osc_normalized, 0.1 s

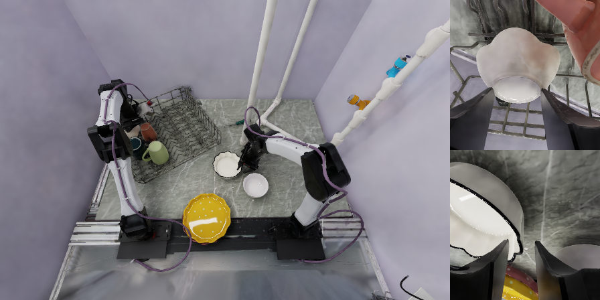R 263 -95 49, 11 27 -95, -38 -88 -30, 29. L 487 469 85, 15 7 -99, -88 -45 -16, 52. Camera -123 6 855, 52 -2 -86, -1 -100 2

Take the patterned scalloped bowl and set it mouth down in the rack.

[0.000, 0.002, -0.008, 0.000, 0.000, 0.000, 0.35, 0.005, 0.001, -0.004, 0.000, 0.000, 0.000, 0.75]
